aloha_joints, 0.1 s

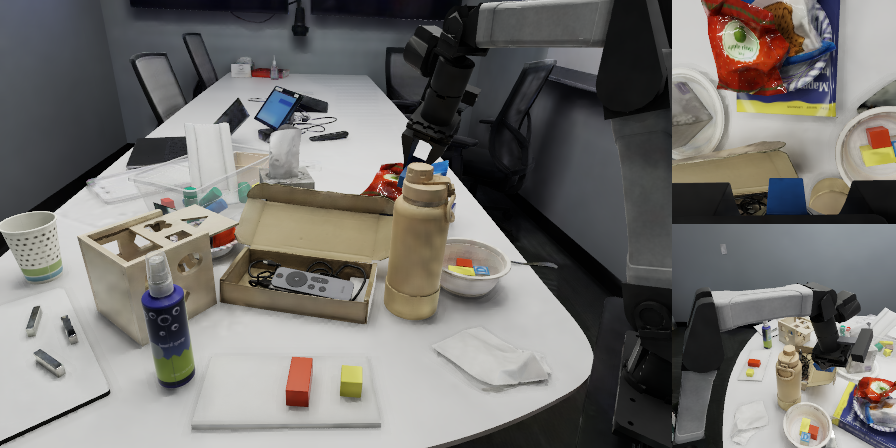R joints -20 112 109 -66 5 60, 414 -128 214, 30 -20 -93, -95 -18 -26, 25. Camera 111 554 458, 51 -74 -44, -82 -58 3
[-0.355, 1.960, 1.897, -1.151, 0.086, 1.047, 0.34]

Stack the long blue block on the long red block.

[-0.195, 2.099, 2.175, -1.333, 0.088, 1.096, 0.26]
